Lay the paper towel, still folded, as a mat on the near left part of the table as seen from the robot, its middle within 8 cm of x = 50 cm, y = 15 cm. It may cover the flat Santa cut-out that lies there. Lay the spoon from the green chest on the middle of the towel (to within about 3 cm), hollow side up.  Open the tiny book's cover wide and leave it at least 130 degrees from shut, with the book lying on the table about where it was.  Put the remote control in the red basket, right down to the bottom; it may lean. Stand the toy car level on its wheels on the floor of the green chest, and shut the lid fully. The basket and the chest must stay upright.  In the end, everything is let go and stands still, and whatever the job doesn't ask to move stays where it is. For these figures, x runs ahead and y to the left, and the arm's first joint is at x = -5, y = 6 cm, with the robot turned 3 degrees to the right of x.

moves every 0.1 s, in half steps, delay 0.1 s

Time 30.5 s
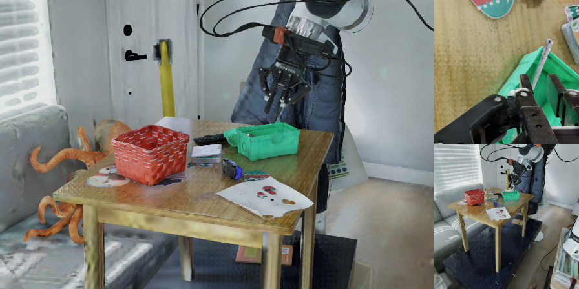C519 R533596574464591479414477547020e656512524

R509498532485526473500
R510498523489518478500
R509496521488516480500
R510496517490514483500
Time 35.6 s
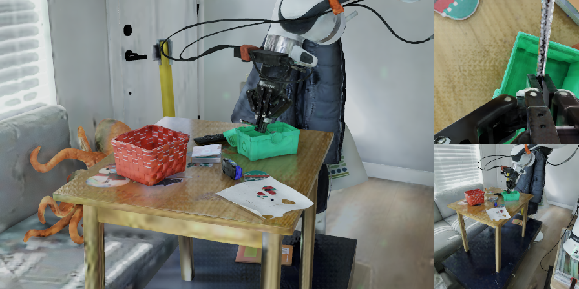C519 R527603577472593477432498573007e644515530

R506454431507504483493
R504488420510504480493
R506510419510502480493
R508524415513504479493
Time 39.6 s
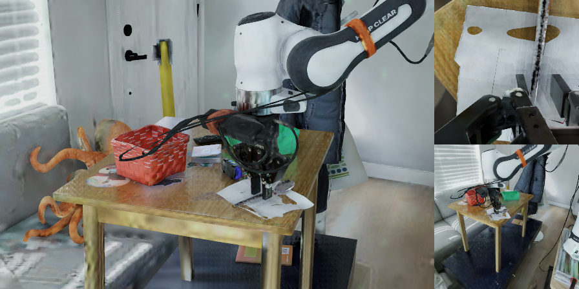C519 R525620511504600504433500574027e636516519

R500466511496502505500
R496432520493504508500
R493432538485508522500
R497442551477510532500
R503464563472512538500
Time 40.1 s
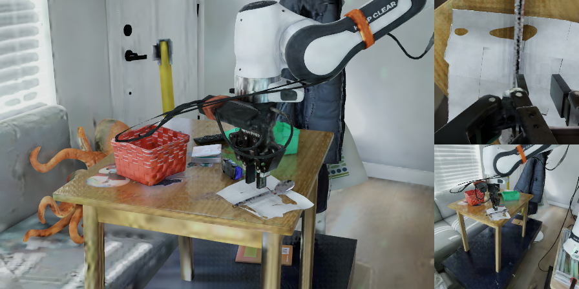C519 R520613515496600499436498577027e639515519

R510482573470512542500
R513492576470514544540
R514494574470514544540
R512492572471514547540
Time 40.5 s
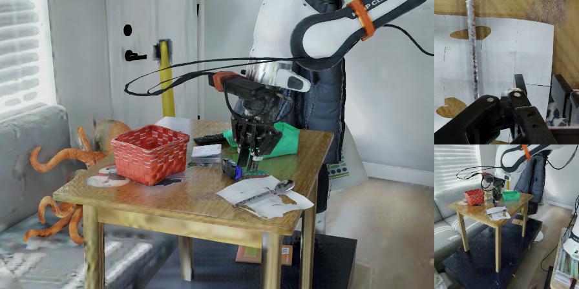C519 R517611527474595485443498582039e646513520

R511490571471514547540
R510490566474514544537
R513490559476514538527
R511490548481512531518
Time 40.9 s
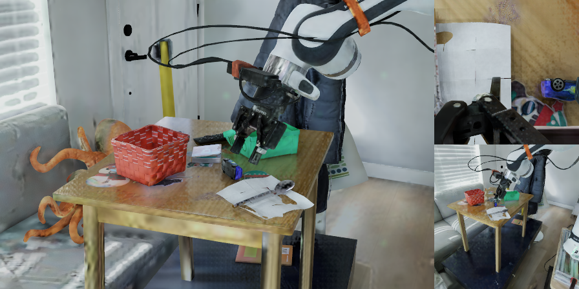C519 R515611538452584474451499587077e650512521

R513490527487506523508
R510490517490504520500
R510490513491504518500
R510490513491504518500
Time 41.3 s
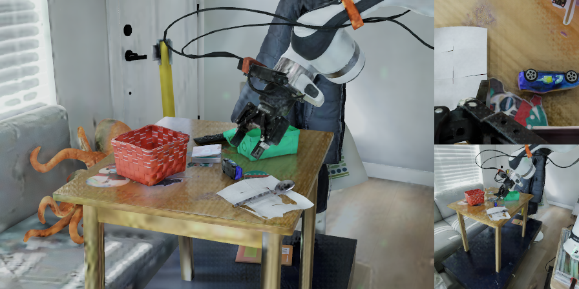C519 R515610543444577471454500589086e650512522

R509492514492506516500
R509494514492506514500
R509494514492504514500
R509496514492504514500
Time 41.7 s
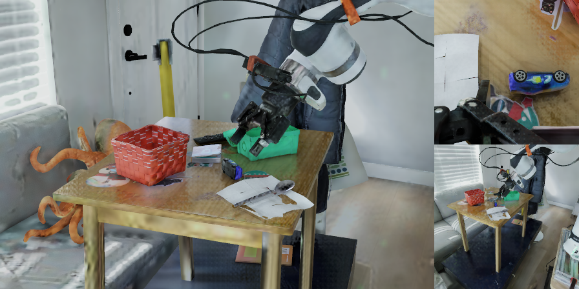C519 R514609546438572469456500590086e651512523

R509496510496504511500
R509498504497502507500
R510500497498500506500
R509500495
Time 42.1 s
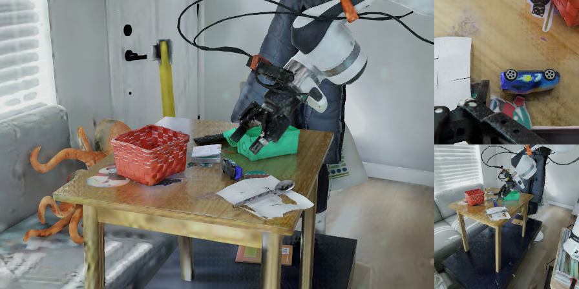C519 R514609548435570469457500590086e651512523

R510500496
R510500496
R510500497
R510498497
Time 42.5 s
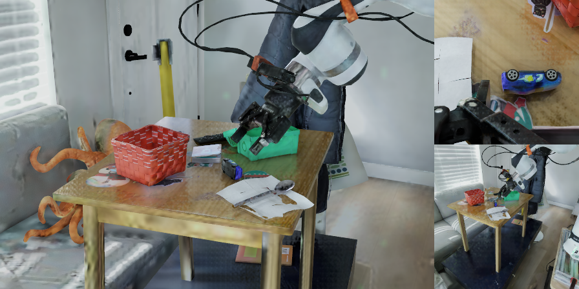C519 R515609547435569469457500590086e651512523

R507494498
R505492498
R503492497
R503494499
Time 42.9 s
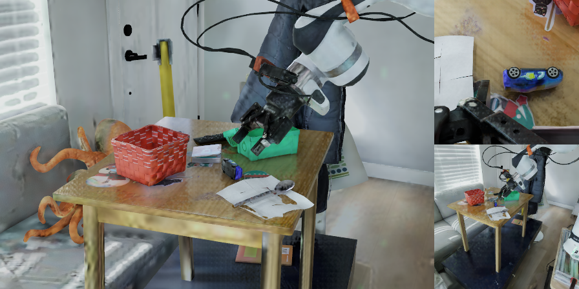C519 R515609547434568469457500590086e652512523

hold
hold
hold
hold
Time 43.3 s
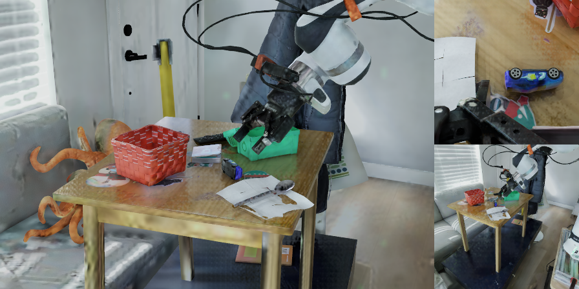C519 R516608547434568469457500590086e652512523

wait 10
R482528497
R465552490
R462554492
R455558489
R451556487
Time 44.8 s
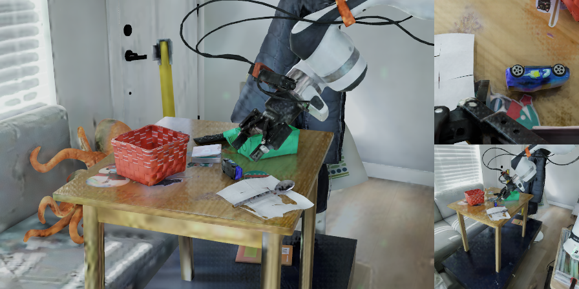C519 R514615546435569468458502591086e648513524

R455544489
R459538488
R468522494
R475510497
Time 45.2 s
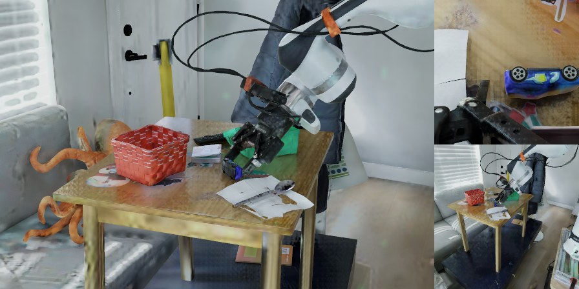C519 R510621544435569468458502591086e641514525

R481502499
R484498498
R488496497503496503460
R490498498503496503460
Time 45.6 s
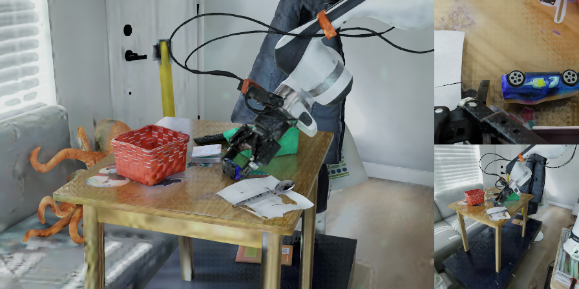C519 R509621544435569468457501590084e640515525

R494500500502498501460
R496502499500500500460
R498504499500500500460
R500502500500500500460
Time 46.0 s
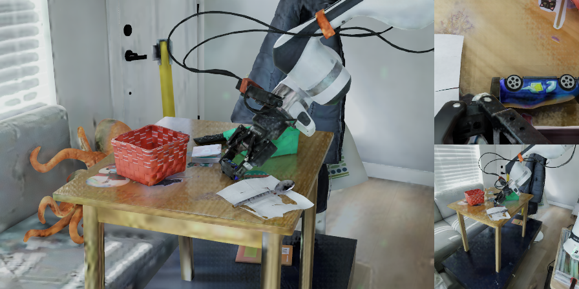C519 R508621544434568468457500590068e639515525

R505460504508492497460
R507416509513486494490
R513408516521476491490
R524412520525468491490
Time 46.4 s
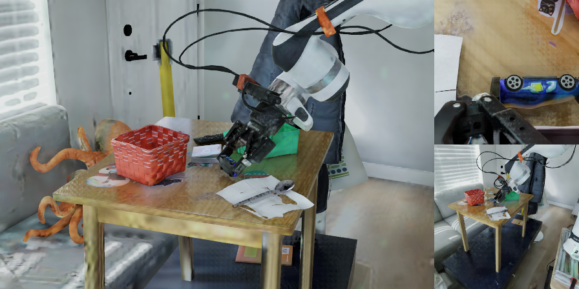C519 R506615545437572470451494587068e641515525

R539434526527464487490
R547456534528462483490
R549468539529460481490
R548472541532460480490
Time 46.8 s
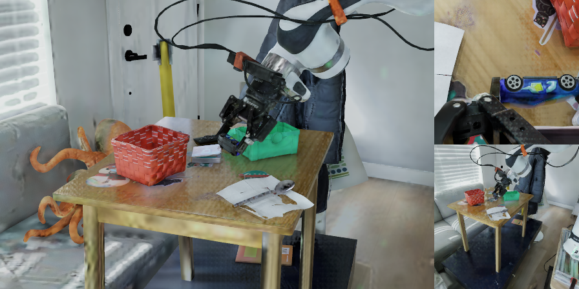C519 R508607549446579471435482574068e644514525

R548472541532460480490
R548470541532460480490
R548468541533460481490
R550468543533458481490
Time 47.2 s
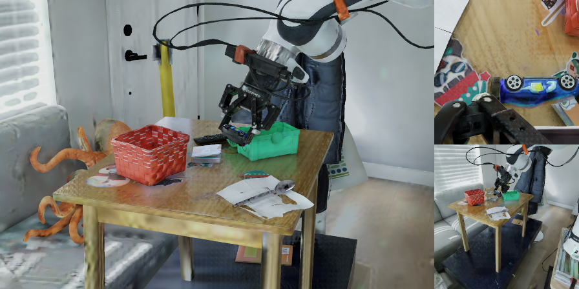C519 R511603555457587477421476556068e645514526

R551470546533458481490
R553470547536458480490
R554472547536458480490
R553474547536460480490
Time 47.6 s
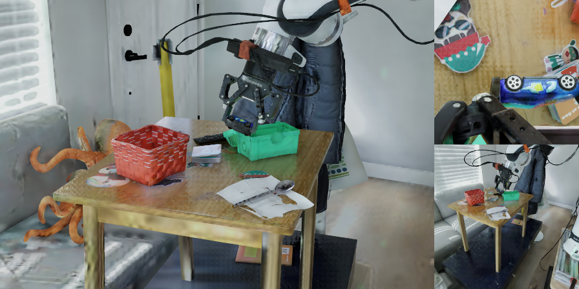C519 R514600561466593485410472533068e645514526

R553476547536460480490
R553478545536460480490
R554478543537460478490
R553480540537460478490
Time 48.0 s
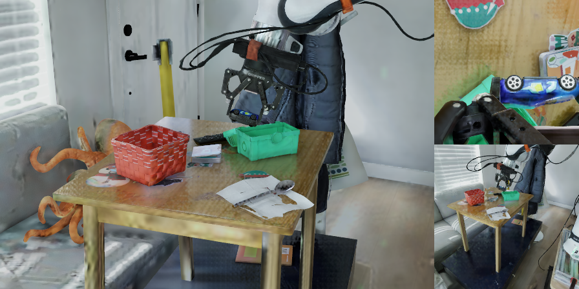C519 R517597566474596497404474509068e645514526

R553480540539460479490
R554480543539460479490
R561486557539460479490
R571490571539460479490
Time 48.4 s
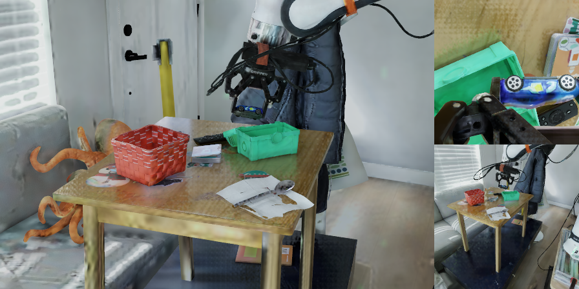C519 R520596571479597509403480488068e646513525

R574508573539460479490
R576522573538462481490
R568542561534468484490
R562556550529472488490
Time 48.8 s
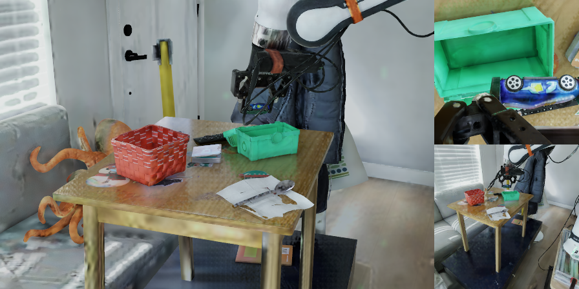C519 R525598581484596524407493464068e647513525

R551566533519482490490
R544566524513490494490
R536554518509496495490
R529546518506498496490
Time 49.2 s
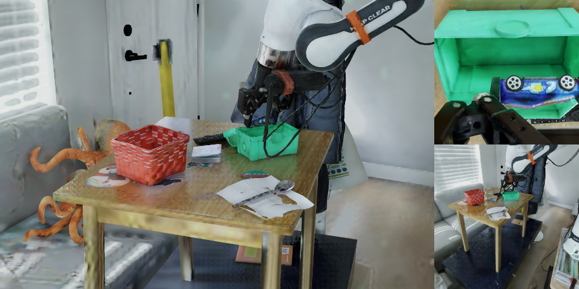C519 R528608583484595528410498456068e647513526

R525540518505500498490
R524534520505502498490
R524530520505502498490
R525524518506502496490
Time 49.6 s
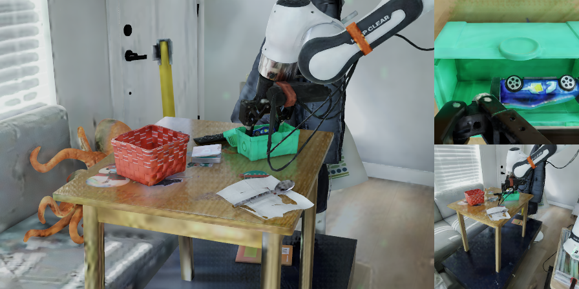C519 R529614583484595528411498455068e646514526

R523518518506504496490
R523516518505504498490
R521516517505504498490
R523518518505504498490
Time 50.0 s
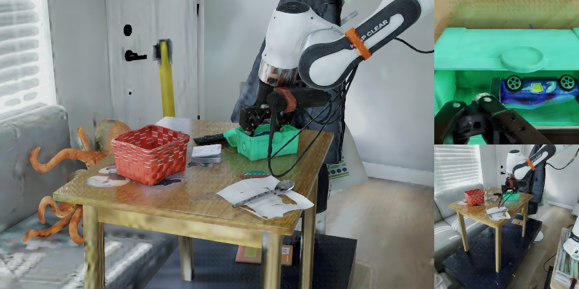C519 R529616583484595528411498455068e644514527

R522514520505504498490
R522508520505504498490
R522504520505504498490
R522502520507504498490
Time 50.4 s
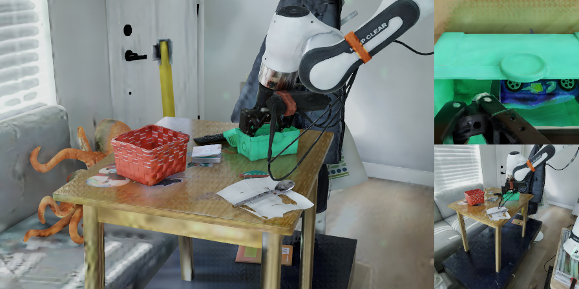C519 R529618583484595528411498455068e644514527

R523502518507504498514
R523504518505504498509
R522502515503502497509
R516498508
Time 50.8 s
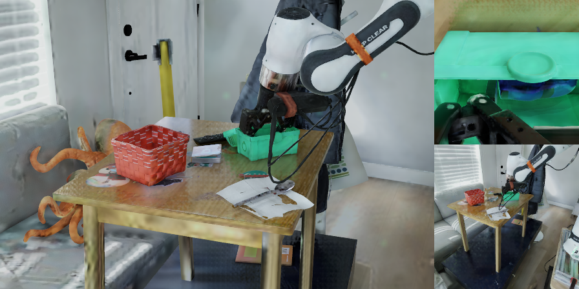C519 R530619585485594530410499456077e644514527

R512496503
R507496498
R506496496
R503496497
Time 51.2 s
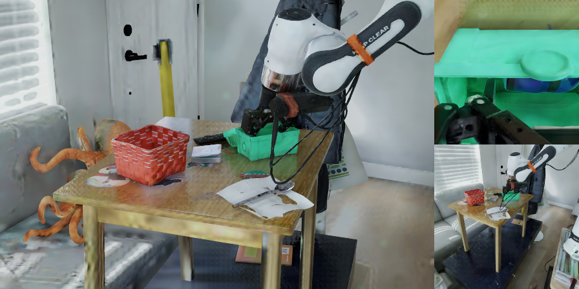C519 R531619585485594530410500456077e645514527

R501498496
hold
hold
hold
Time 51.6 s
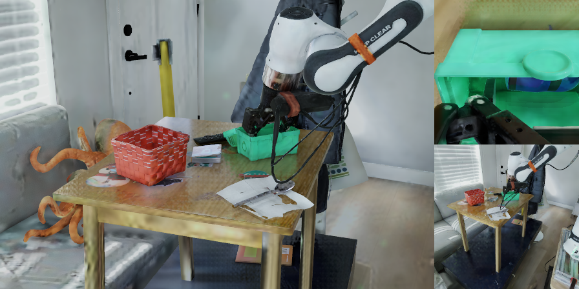C519 R532618585485594530410500456077e646513526

hold
R506456485
R511412472
R511386461503496497500
R510376454506490496500
R499408459512478492500
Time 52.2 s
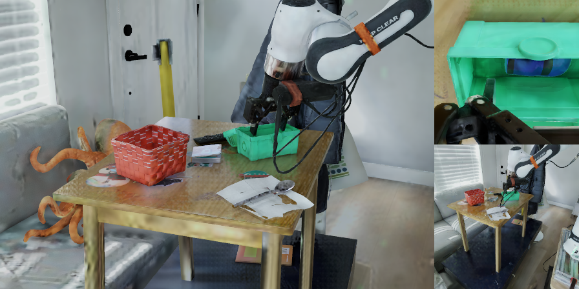C519 R532608583485593532411501455077e650513524

R492444467517466485500
R481474477522458483500
R474490483523456479500
R470494484525454480500
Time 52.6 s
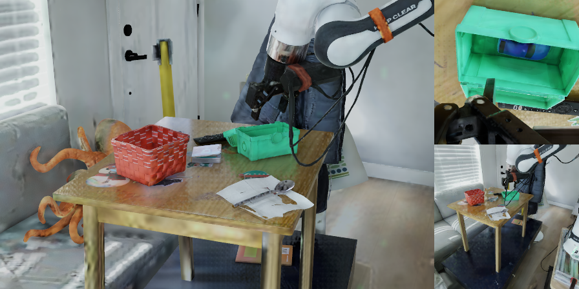C519 R531598576483590539420511441077e655512521

R467494485526452478500
R465494484526452478482
R464494483525452480482
R461494485525452480484
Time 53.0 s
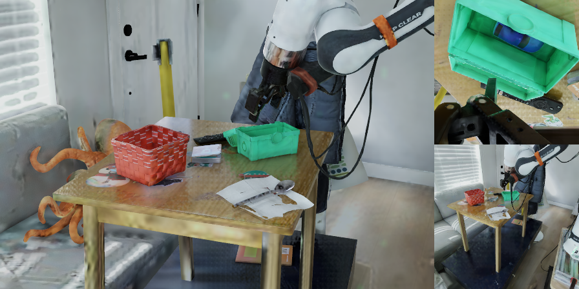C519 R528596573481586548437527427064e655512520

R459494484525452480495
R457498483526452482500
R455500482526450482500
R457504483524450482500
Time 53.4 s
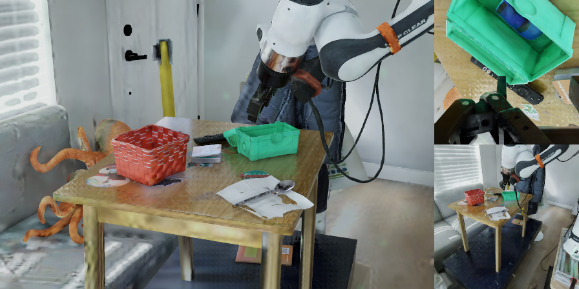C519 R524594571477580555457542420059e654512520

R459506484524450482500
R460508486524450482500
R461510485524450482500
R454518482524450482500
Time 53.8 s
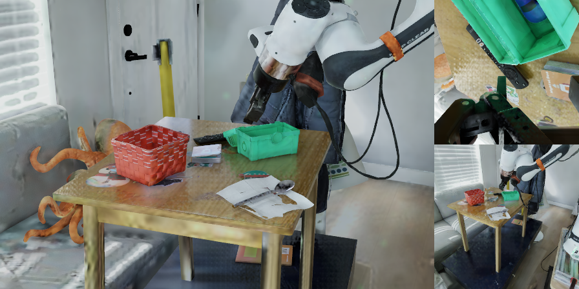C519 R520594569470574560480556420059e653512520

R447522477524450482500
R442532477524450482500
R442540479524450482500
R443548482524450482500
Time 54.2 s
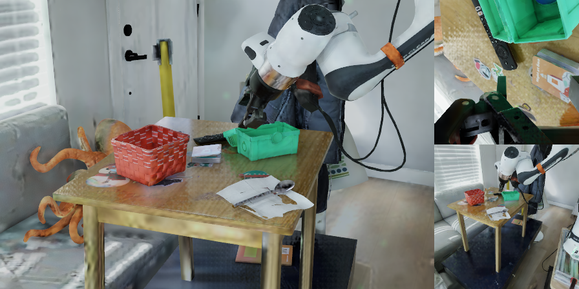C519 R515596566461569562503568427059e651512520

R446552485524450482500
R451558489524450482500
R455558493522454483500
R466550499517464485500
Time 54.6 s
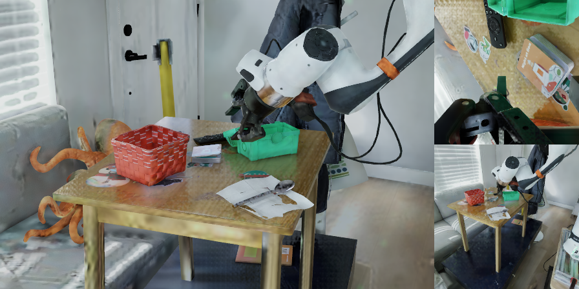C519 R509602564453564561522575438059e647513521

R473544502511472487500
R479538505508476490500
R481534505507480492500
R484532507505482493500
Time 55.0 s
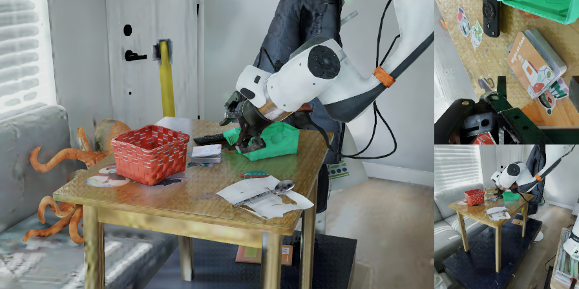C519 R507607564448562560535579449059e643514523

R485532505505484493500
R486532503502484494500
R486532503502486494500
R488528504501488496500
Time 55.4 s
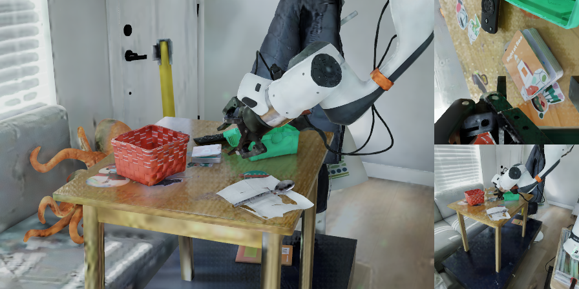C519 R506610564447561559540579454059e641514524

R488522502499492497500
R488518502496494499500
R489514500
R490512503
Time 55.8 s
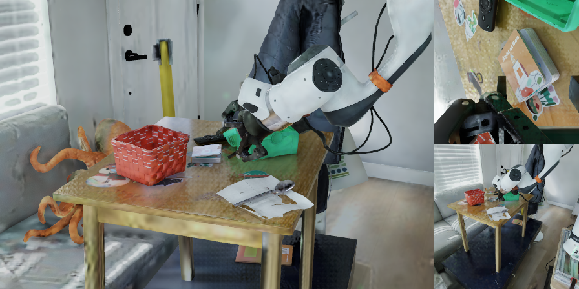C519 R506612564446560558542580457059e640515524

R490512503
R490510503
R490506503
R489502500
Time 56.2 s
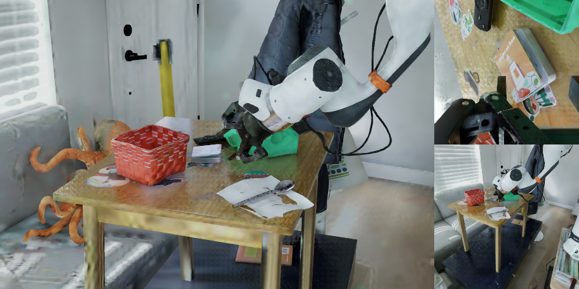C519 R506613564445562557543579456059e640515525

R491498501
R494498500
hold
hold
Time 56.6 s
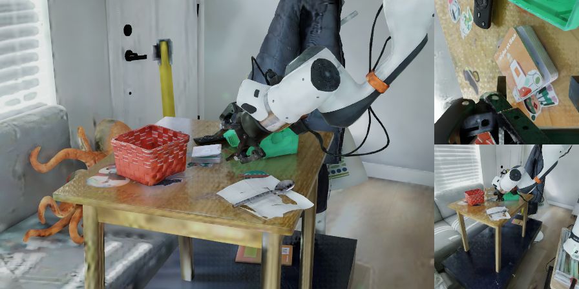C519 R505613564445562556543579456059e638515525

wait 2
R495506507
R489512513
R486514514
R483514517
R483512517
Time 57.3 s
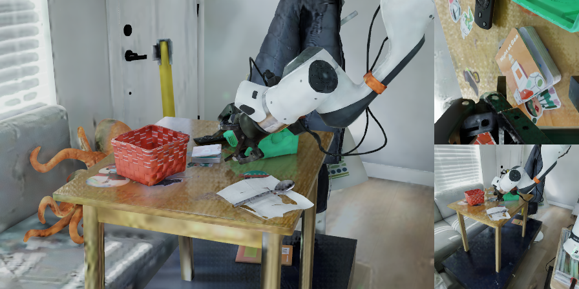C519 R504615566445562556544579457059e637516526

R484508513
R486504514
R486502514
R489502511
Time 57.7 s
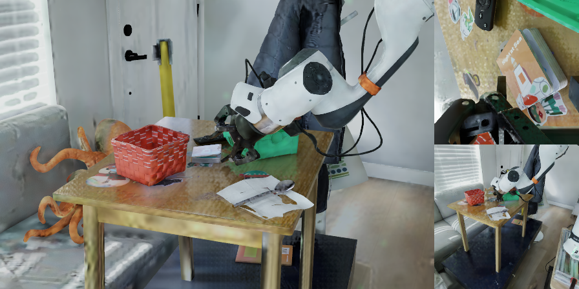C519 R502616568445562556544579456059e635517527

R490500509
R490500509
R491496507
R493492506
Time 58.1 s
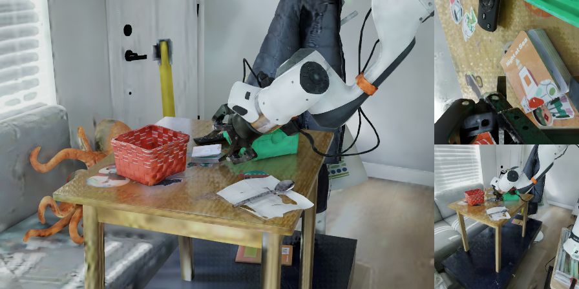C519 R500615569445562556543579456059e634517527

R496494505
R497496503
hold
hold
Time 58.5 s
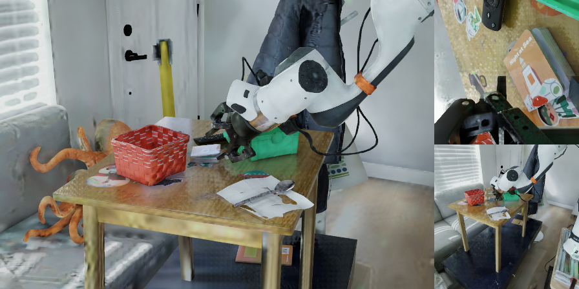C519 R499614569444561556542579456059e633517527

hold
hold
R496496505
R492490510499504497500
R489482511
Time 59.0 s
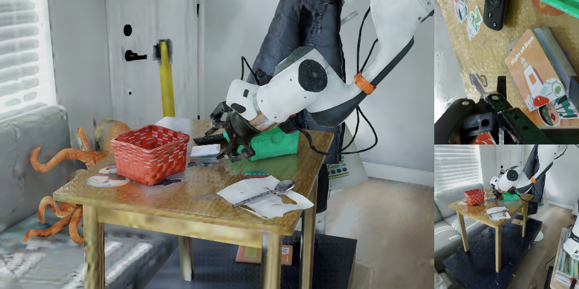C519 R499614570445561556543579456059e633517527

R487476510
R485472511
R485470511
R482472512500498500500
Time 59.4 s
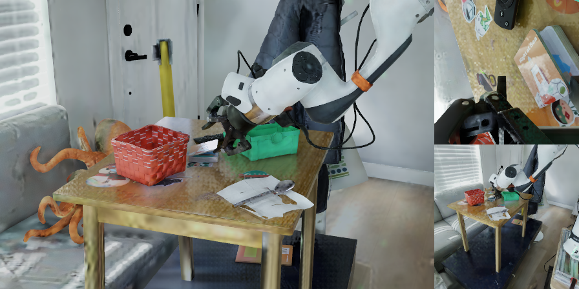C519 R497610571445562556543579456059e633517528

R477474515500494500500
R467480519497488497500
R458486524492486493500
R445490525487478484500
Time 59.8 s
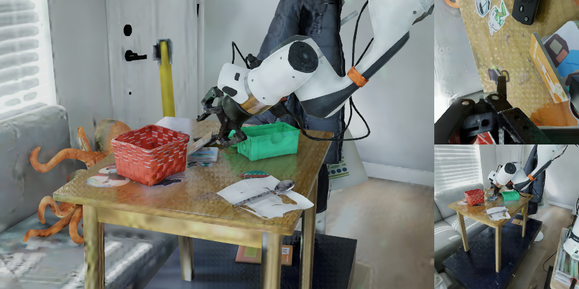C519 R493606574443563553546578457059e632518529

R439494523484476481500
R447498515485478483500
R436502509485476479500
R425508505482472474500
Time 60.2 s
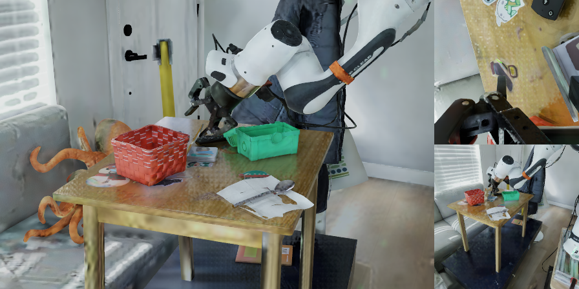C519 R486604578444572542557570457059e628521534

R418516502480470468500
R418524502481472467500
R434526498485480473500
R442532494486484475500
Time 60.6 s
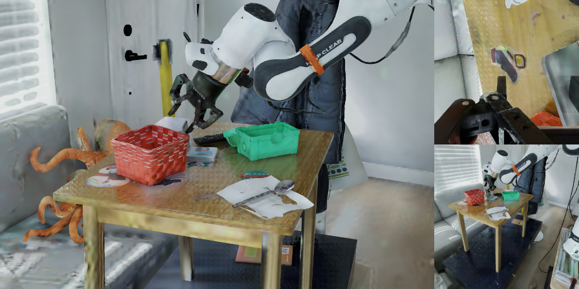C519 R476604581449581528571558461059e621526539

R452534492487488478500
R459532488487490478500
R469524486490494483500
R475522486491496486500
